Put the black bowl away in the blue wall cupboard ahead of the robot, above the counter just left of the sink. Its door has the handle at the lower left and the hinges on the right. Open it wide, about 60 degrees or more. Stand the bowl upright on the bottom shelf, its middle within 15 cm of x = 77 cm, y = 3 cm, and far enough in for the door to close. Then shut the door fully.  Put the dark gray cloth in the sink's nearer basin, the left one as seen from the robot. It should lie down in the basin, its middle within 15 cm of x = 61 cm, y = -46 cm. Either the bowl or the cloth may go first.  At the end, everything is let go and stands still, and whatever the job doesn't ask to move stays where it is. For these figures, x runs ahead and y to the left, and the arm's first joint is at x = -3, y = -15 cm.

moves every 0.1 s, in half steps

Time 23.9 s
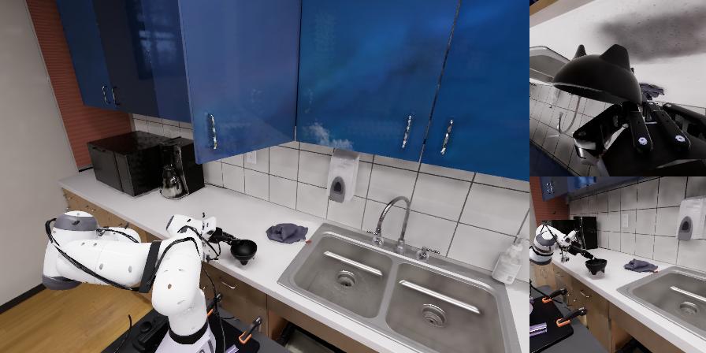C524 R473696507581551529454525585010e360622402

R484350491497496503491
R480348490495494503491
R479350492495494505491
R480354498495492505491
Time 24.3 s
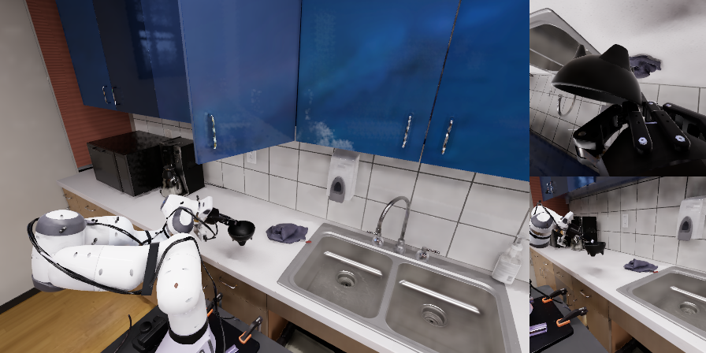C524 R470671510580550532451525583010e361615393

R480356505495492505491
R478360512495490505491
R476364518495490505491
R471366529493488504491
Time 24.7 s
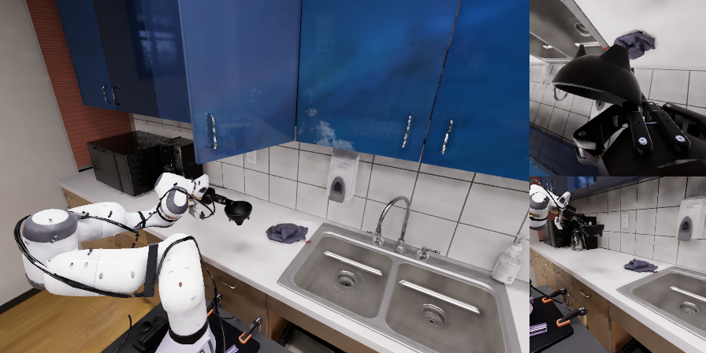C524 R466647514578550537446525580010e362610387

R469368537493486504491
R469370545493484504491
R467374549495484505491
R466376555495482505491
